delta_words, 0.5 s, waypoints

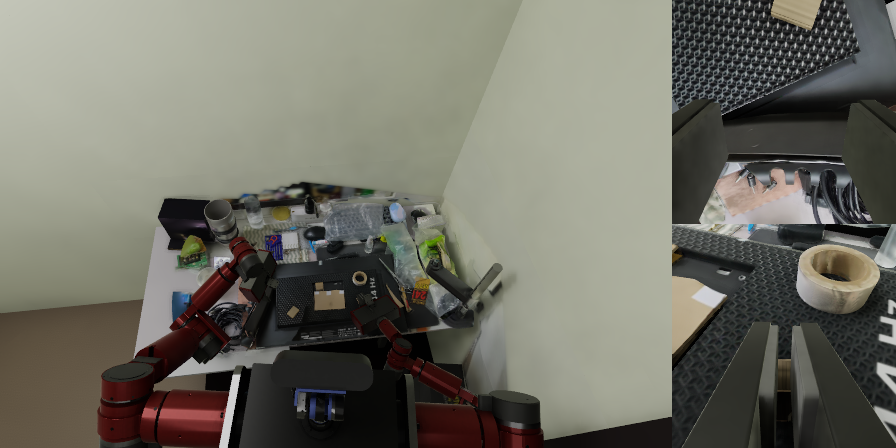R 127 1304 556, -38 50 77, 90 0 45, 5. L -201 1222 544, 20 98 -7, -30 0 -95, 51. Camera 1380, 2 83 56, 100 -2 0

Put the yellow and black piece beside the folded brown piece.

R left 2 up 5 away 4 tipnear 3 tipright 2 open 34 L close 1
